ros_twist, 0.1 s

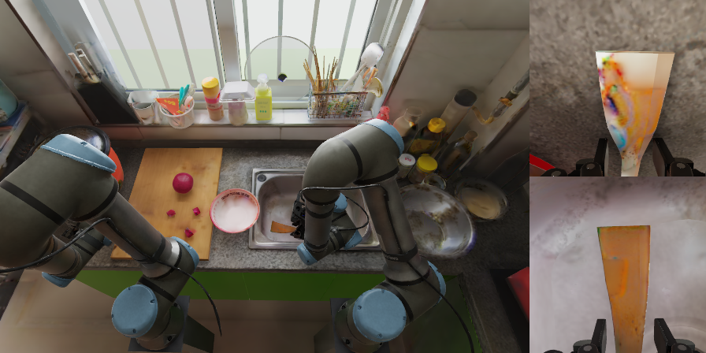R 384 -135 15, 8 42 -90, 98 -18 0, 43. L 319 663 180, 17 41 -90, -92 39 0, 40. Camera -132 -39 1187, 56 2 -83, 2 -100 -2

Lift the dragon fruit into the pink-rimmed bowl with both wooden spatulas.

right_twist: {linear: {x: 0.000, y: 0.000, z: 0.000}, angular: {x: 0.00, y: 0.00, z: 0.00}}
right_gripper: {position: 0.043}
left_twist: {linear: {x: 0.001, y: -0.004, z: -0.004}, angular: {x: 0.03, y: -0.01, z: 0.01}}
left_gripper: {position: 0.040}
